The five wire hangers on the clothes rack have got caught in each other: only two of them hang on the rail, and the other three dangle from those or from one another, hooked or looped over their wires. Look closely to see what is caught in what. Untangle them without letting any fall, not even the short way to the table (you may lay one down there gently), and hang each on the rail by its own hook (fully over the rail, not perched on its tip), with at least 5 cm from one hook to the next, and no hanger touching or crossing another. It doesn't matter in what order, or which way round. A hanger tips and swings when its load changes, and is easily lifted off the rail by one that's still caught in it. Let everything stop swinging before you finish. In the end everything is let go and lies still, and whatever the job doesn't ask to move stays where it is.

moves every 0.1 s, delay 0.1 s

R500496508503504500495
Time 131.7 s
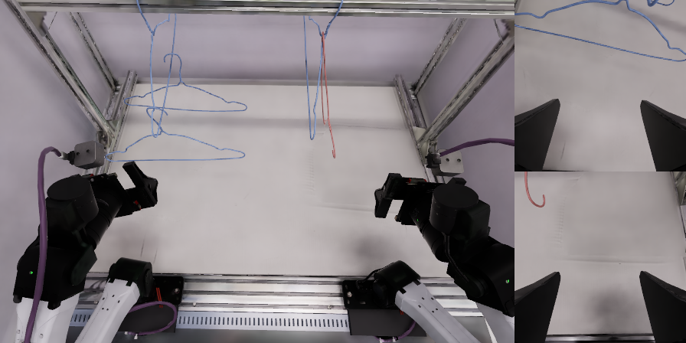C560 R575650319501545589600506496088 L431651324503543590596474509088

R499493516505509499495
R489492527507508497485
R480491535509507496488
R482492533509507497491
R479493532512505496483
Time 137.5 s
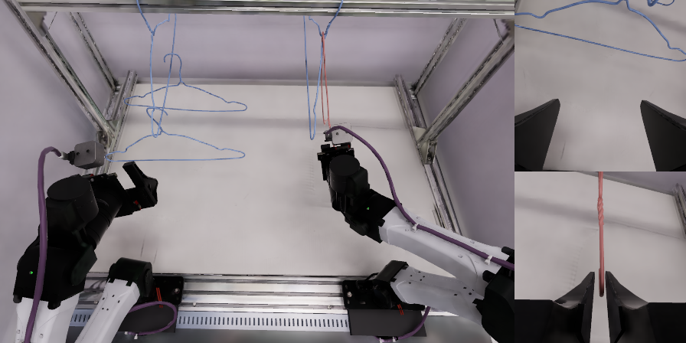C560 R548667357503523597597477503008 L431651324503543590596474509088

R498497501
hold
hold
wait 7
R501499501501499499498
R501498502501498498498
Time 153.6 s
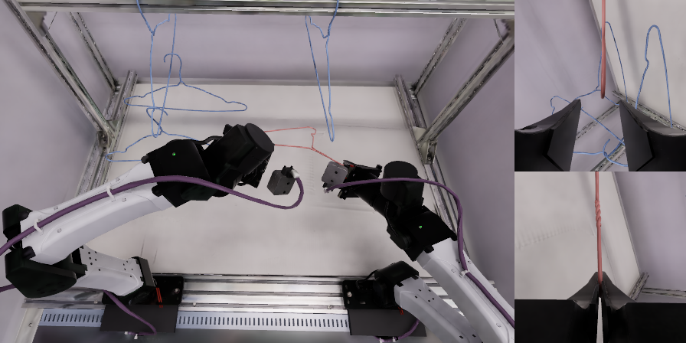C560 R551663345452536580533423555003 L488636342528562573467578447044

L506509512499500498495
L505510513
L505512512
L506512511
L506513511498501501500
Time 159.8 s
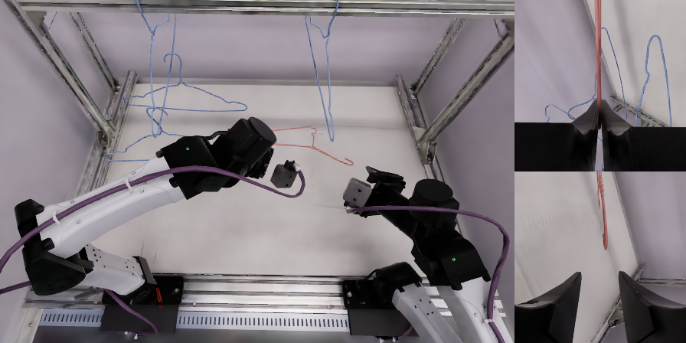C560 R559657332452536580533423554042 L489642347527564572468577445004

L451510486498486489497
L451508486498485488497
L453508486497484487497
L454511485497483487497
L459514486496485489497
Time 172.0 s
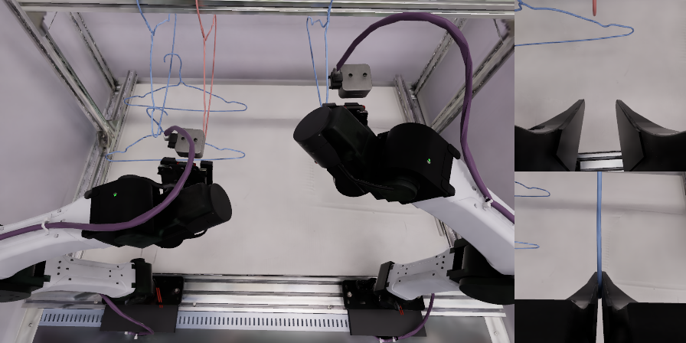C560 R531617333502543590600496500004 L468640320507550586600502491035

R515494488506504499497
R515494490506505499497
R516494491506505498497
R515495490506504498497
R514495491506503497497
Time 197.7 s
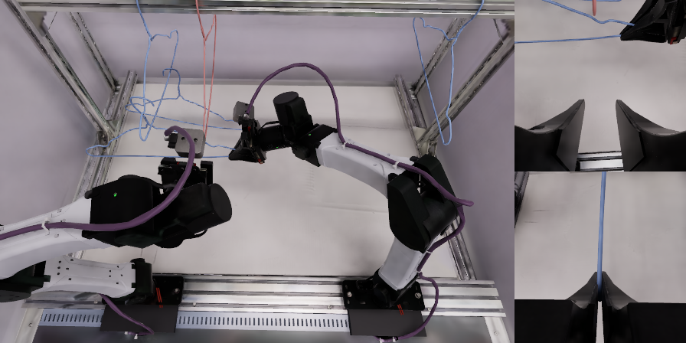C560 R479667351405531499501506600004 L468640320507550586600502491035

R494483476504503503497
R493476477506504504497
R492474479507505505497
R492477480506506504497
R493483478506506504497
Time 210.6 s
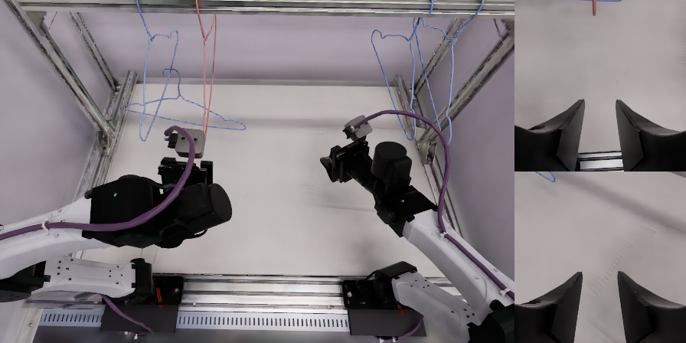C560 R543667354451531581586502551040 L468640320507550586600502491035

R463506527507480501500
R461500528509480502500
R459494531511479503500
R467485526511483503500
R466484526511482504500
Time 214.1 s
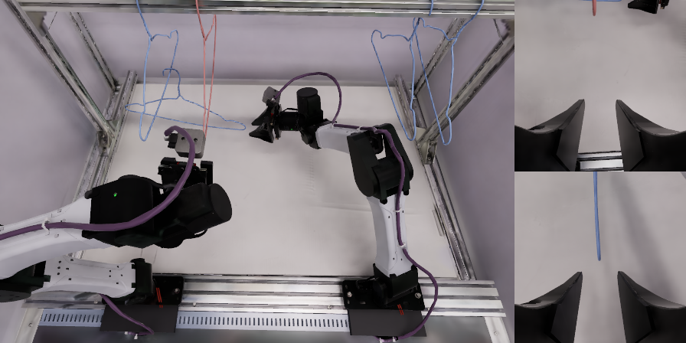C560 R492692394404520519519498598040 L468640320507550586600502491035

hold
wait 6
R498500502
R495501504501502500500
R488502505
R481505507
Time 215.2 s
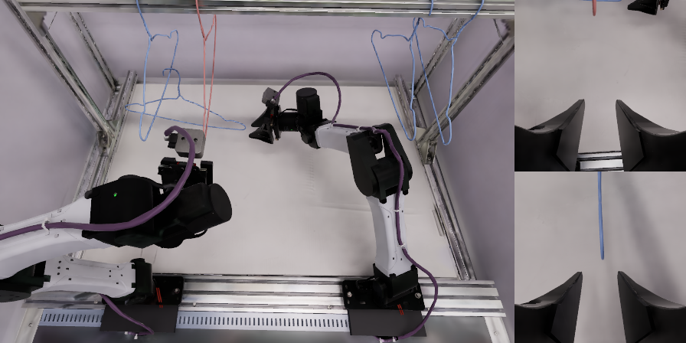C560 R492692393404521517517499598040 L468640320507550586600502491035

R476506508
R474506508
R478504508
R482501509500502501500
R487499508501502501495
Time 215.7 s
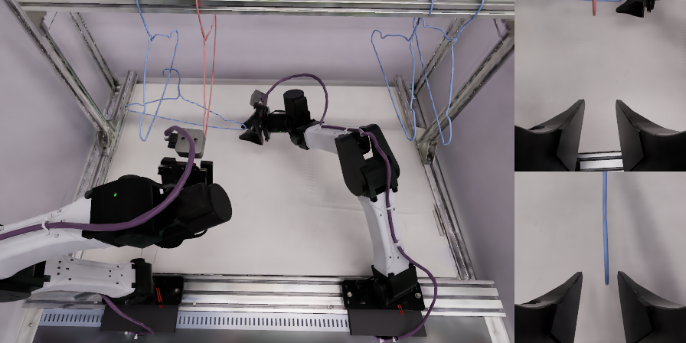C560 R484695394403521516516499599040 L468640320507550586600502491035

R491499507501502501495
R495500505500502500484
R497500504500502500488
R497500504500502500491
R498501504
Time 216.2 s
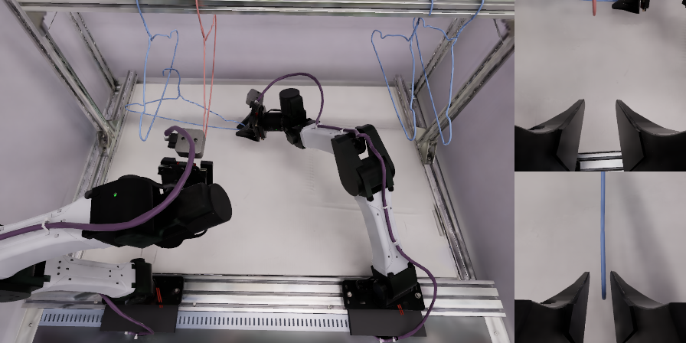C560 R481695395403520515515497599024 L468640320507550586600502491035

R498501503
R499501503
R499501502499502500476
R499500501499501500476
R500500501500501500484
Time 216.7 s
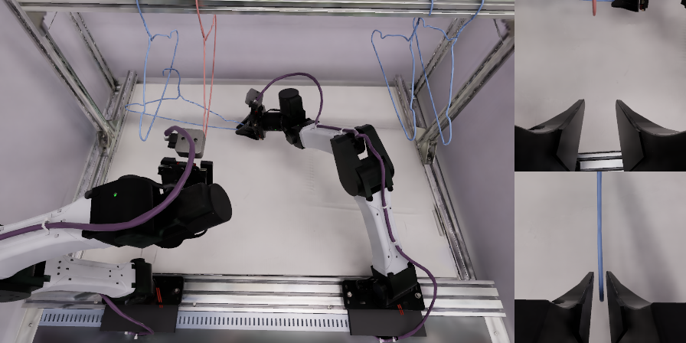C560 R481695395404521517517498599010 L468640320507550586600502491035

hold
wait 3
R501499500499499500497
R502496502
R503493504498499499497
R504488507497499499497
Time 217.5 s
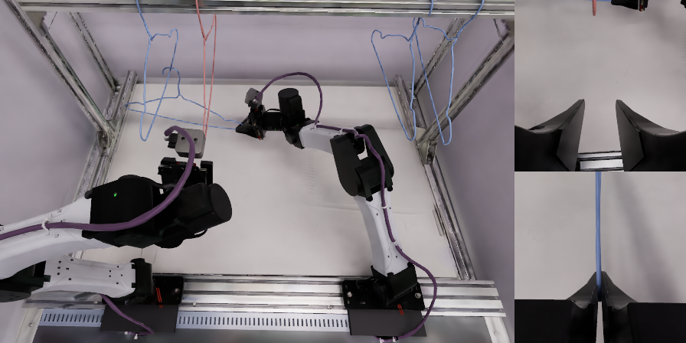C560 R481695396404521517517498598004 L468640320507550586600502491035

R506484509497499499497
R508481512
R509481512
R509482512499498500497
R510484512
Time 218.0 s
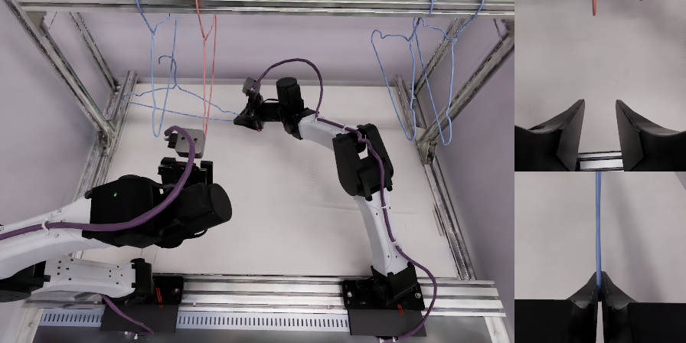C560 R479688399404521517517499598004 L468640320507550586600502491035

R510489509501498500497
R509491507501498501497
R508495503
R507496502
R507496502
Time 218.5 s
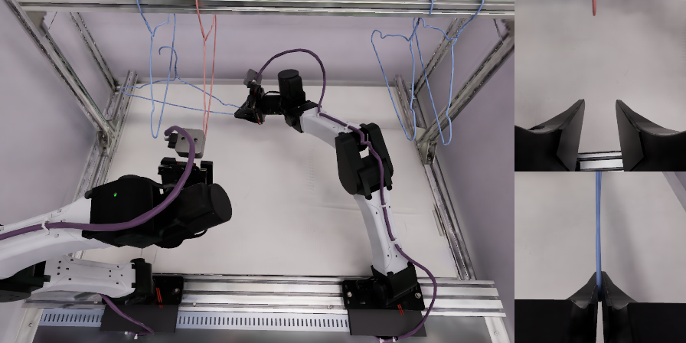C560 R480684402404521517518499598004 L468640320507550586600502491035

R507496503
R507496503
R505498502
hold
R499501498
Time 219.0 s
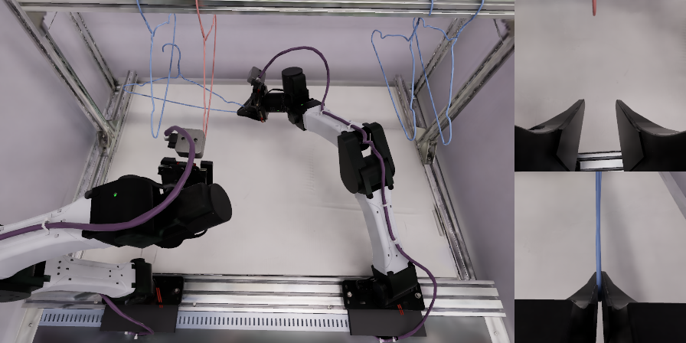C560 R482683403403520516517499599004 L468640320507550586600502491035

R498501498
R498501499
R498501499
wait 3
R502497499501501500497
R504493497501502501497
R509488492502504501497
R515484487502506502497
R523475481504511502497
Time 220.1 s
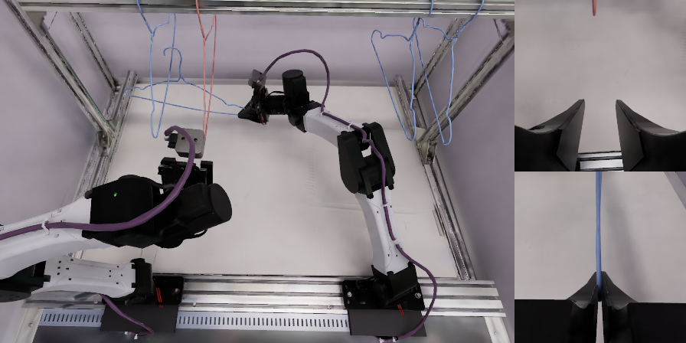C560 R483687401404521516516501599004 L468640320507550586600502491035

R527459481508514504497
R527459480510518503497
R525467480510521503497
R518488484508521501497
R511505487506519500497
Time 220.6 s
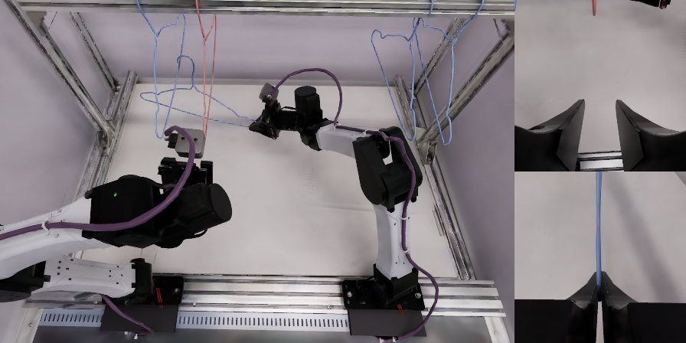C560 R493686390407524529530500595004 L468640320507550586600502491035

R503514490505517500497
R500516489505515500497
R508519485503516500497
R518524483500519500497
R522522486497518499497
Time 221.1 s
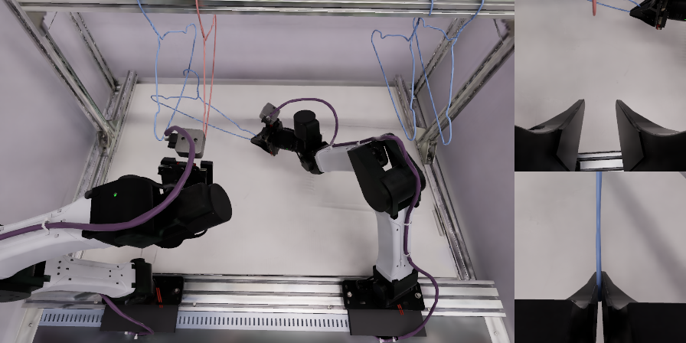C560 R493694383412522542542494591004 L468640320507550586600502491035

R529521482494519499497
R536521478492520498497
R541524473490520497497
R545521470488521496497
R547520469487522496497
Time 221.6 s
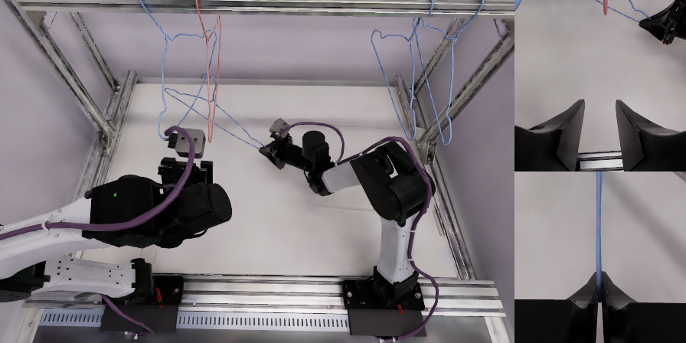C560 R501695376418519554553492584004 L468640320507550586600502491035

R545519469486521495497
R546510464485523495497
R544499460486524495497
R543490454485525494497
R541481454487526493497
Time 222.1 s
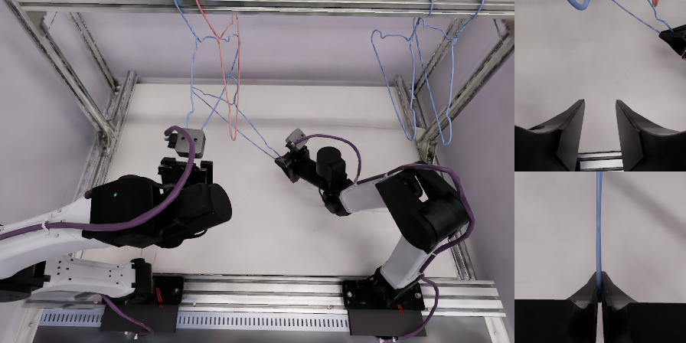C560 R513692364429524566567496574004 L468640320507550586600502491035

R538471456490527494497
R537467456492527493497
R537463456493528494497
R538461457494529494497
R537454462495530494497
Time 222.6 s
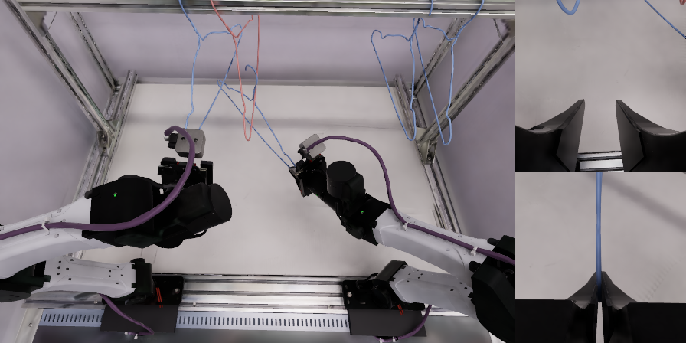C560 R520673346446530578581496558004 L468640320507550586600502491035

R536446465498530496497
R536447469499529496497
R536453472499528497497
R536457477499527496497
R536457479499526496497
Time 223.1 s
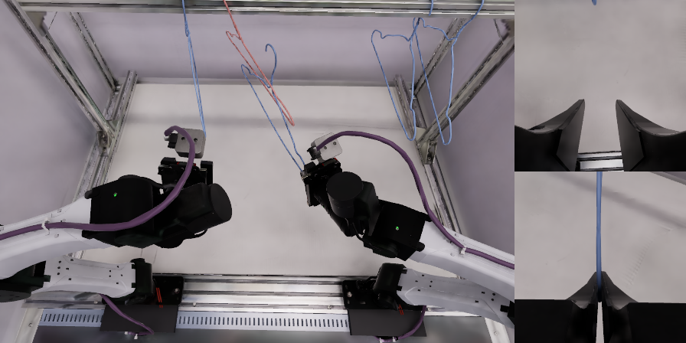C560 R524650331463531587591496541004 L468640320507550586600502491035

R533455485500526496497
R532455490500525496497
R530457498500524496497
R530458504500522496497
R528462511499520496497
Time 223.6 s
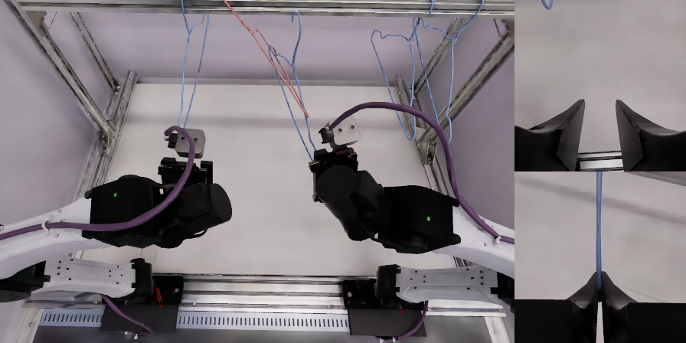C560 R527631326479535591597497524004 L468640320507550586600502491035

R527465516499519496497
R525472522499518496497
R524476526499517495497
R520485526498512496497
R515490525497508497497
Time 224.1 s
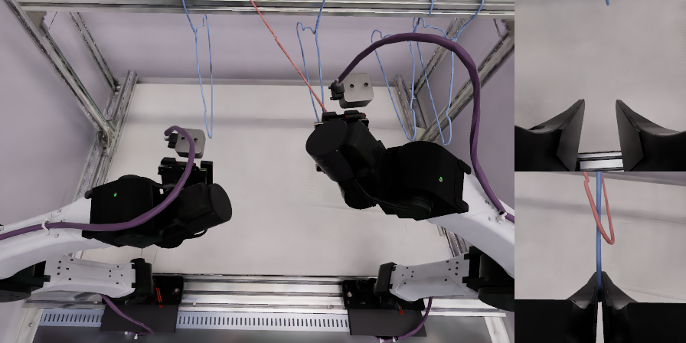C560 R530617332494539592600498507004 L468640320507550586600502491035

R512497522497505498497
R509499521497503497497
R507507515499503497497
R507511510500504498497
R507516506502504498497
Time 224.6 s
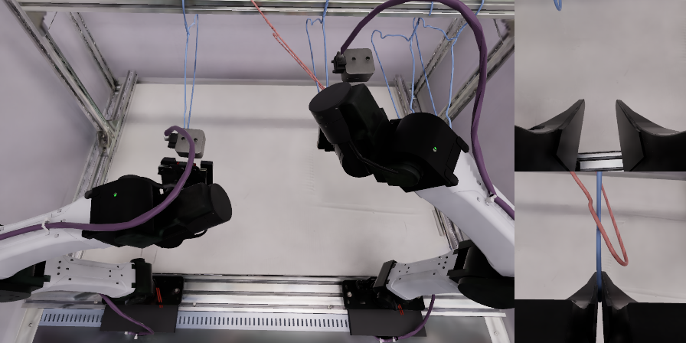C560 R532616340497544590600498504004 L468640320507550586600502491035

R508521504503504498497
R510520506506504499497
R512517508508504500497
R512518512511504499497
R513520516512505498497
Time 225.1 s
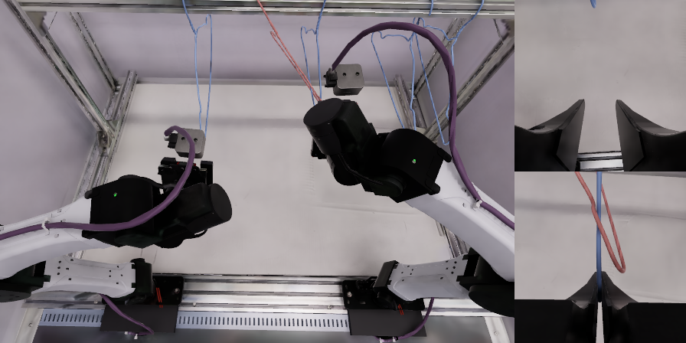C560 R530625341496542591600499505004 L468640320507550586600502491035

R513522518513505497497
R514521518513506496497
R514514514511506496497
R516512512509507496497
R517511511508507495497
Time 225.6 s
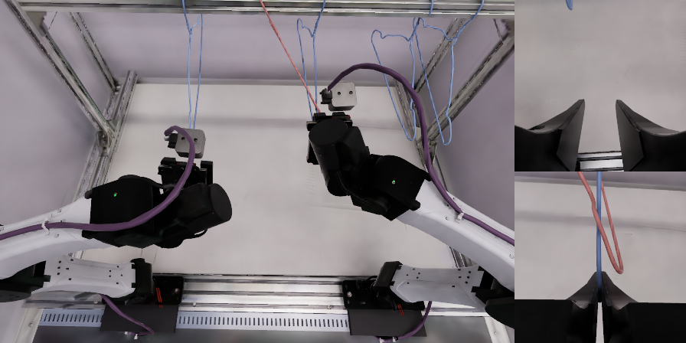C560 R530633346494532595600500507004 L468640320507550586600502491035

R517511510508508496497
R518511509507508496497
R518508506506508496497
R519509506505508496497
R520509505505508496497
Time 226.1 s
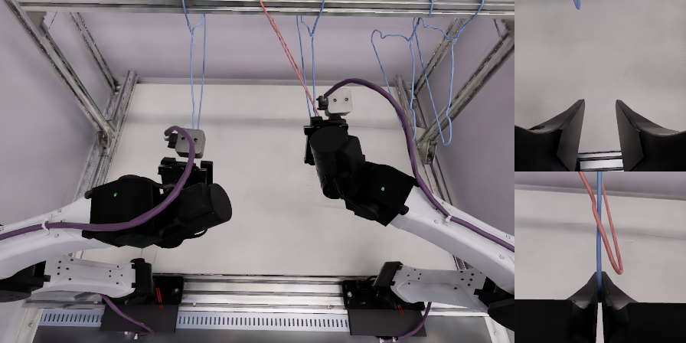C560 R529636349494526596600499507004 L468640320507550586600502491035

R520511505504508496497
R520512505504508496497
R520511503503508496497
R520509502502508496497
R520508501501508496497
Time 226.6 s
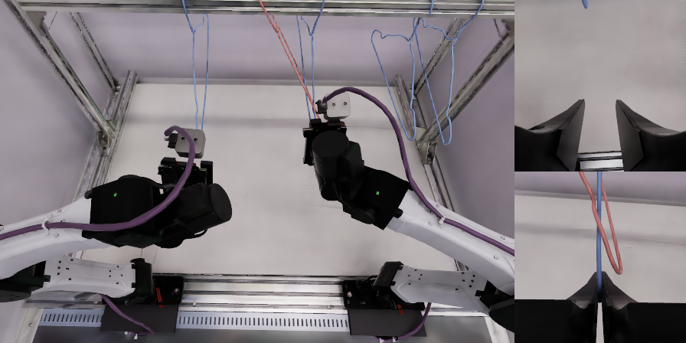C560 R529638350493522597600499507004 L468640320507550586600502491035

R521508500500509496497
R520508500500509496497
R520508500500509496497
R520507500500508496497
R518507500500508496497
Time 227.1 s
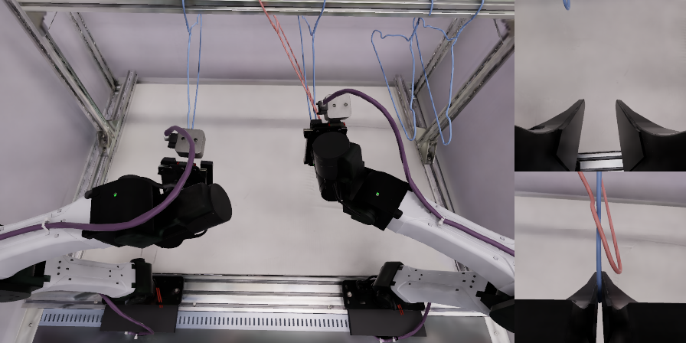C560 R530638350494521598600498506004 L468640320507550586600502491035

R515506500499506496497
R510505500499505497497
R506504500499503497497
R505504500499502497497
R503504500499501498497
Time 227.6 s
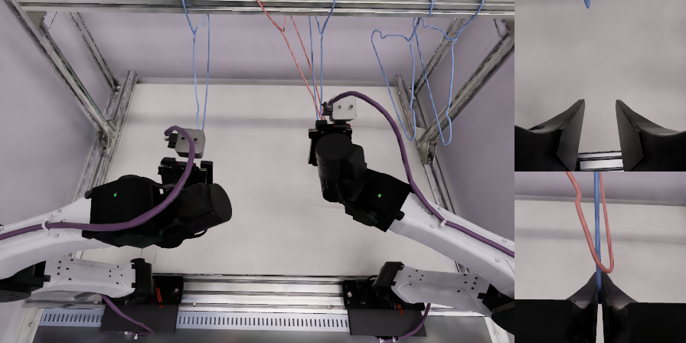C560 R533638350499520598600497501004 L468640320507550586600502491035

R502504500
R502504500
R501503500
R500502500
hold
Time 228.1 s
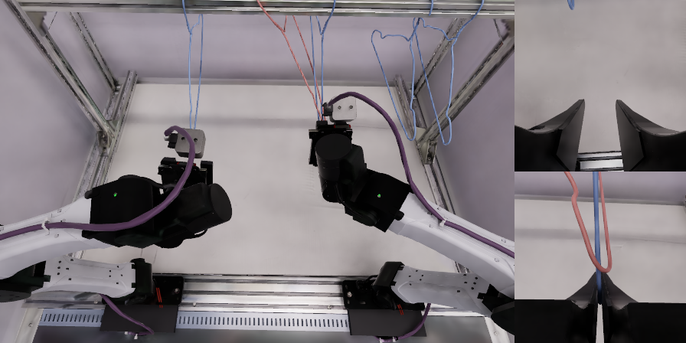C560 R534639350500520598600496500004 L468640320507550586600502491035

hold
hold
hold
hold
hold
